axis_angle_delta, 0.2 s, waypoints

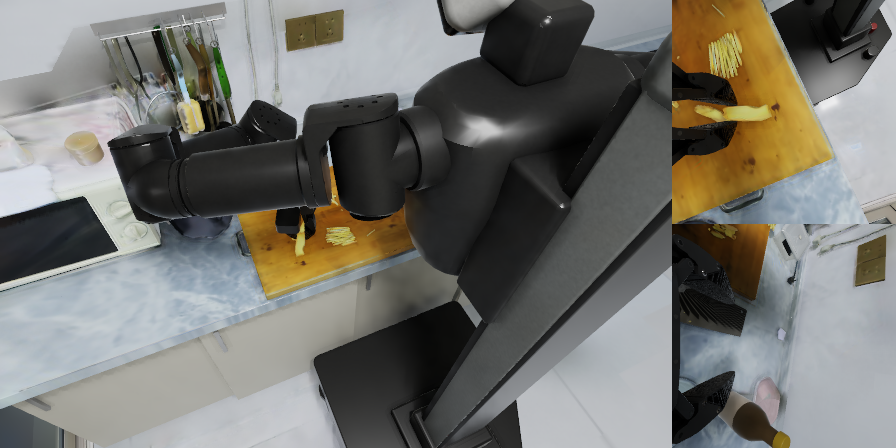R 380 -348 215, 79 19 -58, 24 -97 1, 92. L 275 252 58, 0 -1 -100, 42 91 0, 20. Camera -333 410 865, 58 -24 -77, -38 -92 0

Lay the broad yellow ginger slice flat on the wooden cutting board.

left position: -0.4 0.0 0.0; rotation: 0.23 0.35 -0.91 0.8; gripper: 1.3
